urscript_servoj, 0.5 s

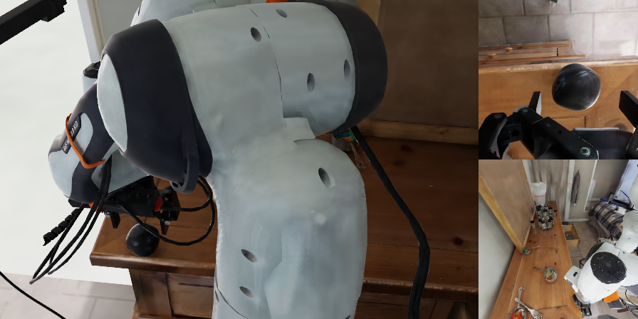R joints 15 10 38 -138 -12 145 45, 296 395 59, 0 0 -100, -30 95 0, 86. Camera -209 -83 850, 64 35 -68, 46 -89 -1
servoj([0.2580, 0.1819, 0.6556, -2.4069, -0.2062, 2.5262, 0.7876])
rq_move(2)

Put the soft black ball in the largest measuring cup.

servoj([0.2879, 0.2631, 0.6138, -2.4116, -0.3016, 2.5888, 0.8600])
rq_move(117)
